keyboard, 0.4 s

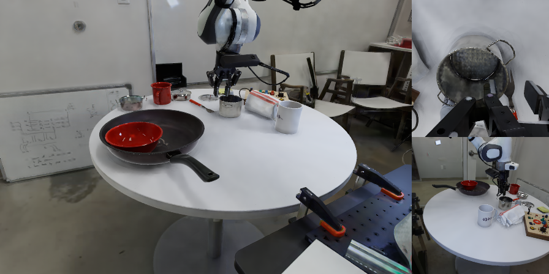R 66 305 954, -7 99 15, -92 0 -38, 39. Camera 399, 1 46 89, 100 -2 0

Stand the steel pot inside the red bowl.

> d1 f30 w3 x1
